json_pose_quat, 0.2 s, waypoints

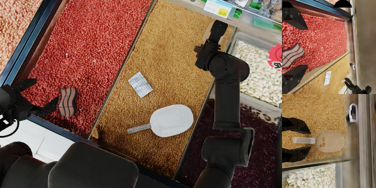R 669 -175 52, 48 0 -88, -5 -100 -3, 45. L 272 345 130, 79 -22 -57, -28 -96 -2, 108. Camera 134 -78 1083, 24 9 -97, 36 -93 0
{"right": {"position": [0.669, -0.175, 0.052], "rotation": [0.009, -0.968, 0.027, -0.250], "gripper": 0.045}, "left": {"position": [0.272, 0.345, 0.130], "rotation": [0.057, 0.878, -0.129, 0.458], "gripper": 0.108}}

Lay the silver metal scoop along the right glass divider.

{"right": {"position": [0.660, -0.176, 0.076], "rotation": [0.008, -0.970, 0.032, -0.242], "gripper": 0.046}}
